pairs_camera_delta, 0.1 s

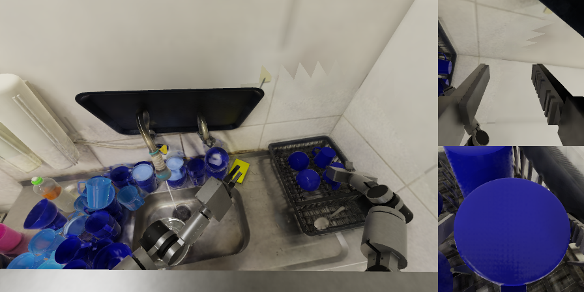R 535 106 854, 18 -13 97, 97 18 -16, 78. L 60 84 612, 62 -70 37, -25 -62 -75, 33. Base. Camera 923, 0 -66 -75

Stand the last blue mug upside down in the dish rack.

R: position x=+2 y=-2 z=-7 rotation rx=+0.3 ry=+0.3 rz=-0.2 | L: position x=+0 y=+0 z=+0 grip=-1 | base forward=+0 left=+0 turn_left=+0.0
